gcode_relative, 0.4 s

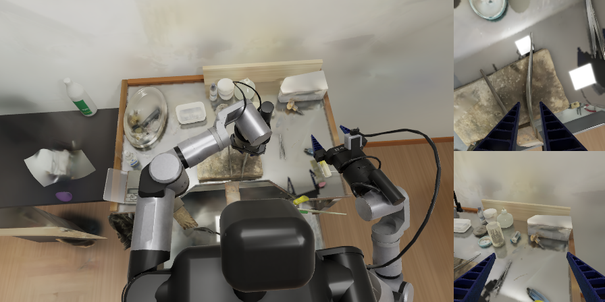R 439 -317 206, 94 25 -23, 26 -97 1, 103. L 440 -61 83, 14 -6 -99, -38 -92 0, 29. Camera 7 42 1067, 41 -3 -91, -7 -100 0

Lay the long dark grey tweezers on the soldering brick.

T2 G91 G1 X0.2 Y0.2 Z-22.2 A0.0 B0.0 C0.0 S29.6
